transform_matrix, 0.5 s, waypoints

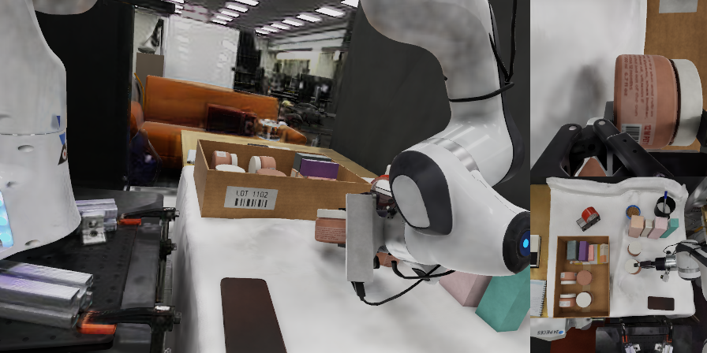R 554 57 76, -3 90 -44, 0 44 90, 70. Camera 183 -450 347, 31 90 -31, 95 -27 19
matrix: -1.000 0.001 -0.030 0.554 -0.026 0.440 0.897 0.057 0.014 0.898 -0.440 0.076; gripper: 0.070

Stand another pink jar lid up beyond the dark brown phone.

matrix: -1.000 0.002 -0.002 0.559 -0.001 0.441 0.898 0.053 0.003 0.898 -0.441 0.066; gripper: 0.030
